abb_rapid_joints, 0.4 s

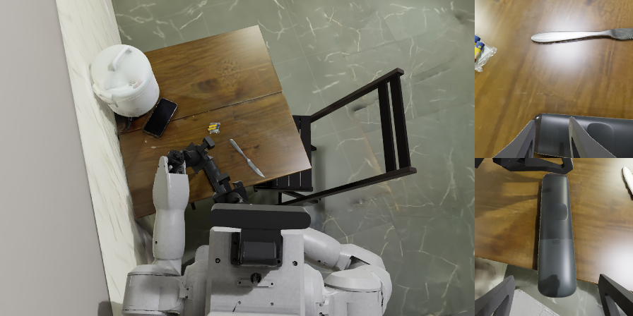R joints -9 -29 64 123 -62 -43 -58, 346 87 93, 55 35 -76, 51 -86 -2, 73. L joints -8 6 3 -110 -44 36 76, 485 161 68, 37 -50 -78, -80 -60 1, 29. Camera 52 37 1393, 31 1 -95, 3 -100 0
T_ROB_R: MoveAbsJ [-8.9,-28.5,63.7,122.5,-61.8,-43.2,-57.7], vmax, fine, tool0;
T_ROB_R: g_MoveTo 72.6;
T_ROB_L: MoveAbsJ [-8.1,6.2,2.8,-110.2,-44.1,36.2,75.8], vmax, fine, tool0;
T_ROB_L: g_MoveTo 29.2;

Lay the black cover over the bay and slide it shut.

Stop;
